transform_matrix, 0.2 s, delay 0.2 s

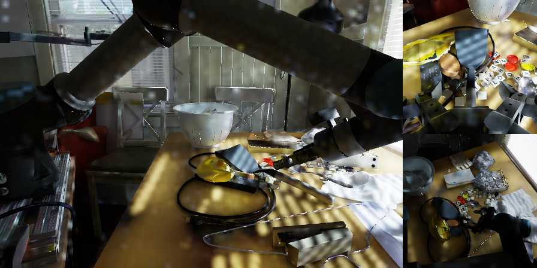R 626 -194 76, -24 79 -56, 96 30 1, 85. Camera 165 -668 322, 40 88 -27, 91 -41 0
matrix: -0.171 0.955 -0.241 0.626 0.533 0.296 0.793 -0.194 0.829 0.007 -0.560 0.076; gripper: 0.085

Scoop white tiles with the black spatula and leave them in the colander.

matrix: -0.214 0.958 -0.191 0.626 0.525 0.278 0.804 -0.191 0.824 0.072 -0.563 0.058; gripper: 0.041
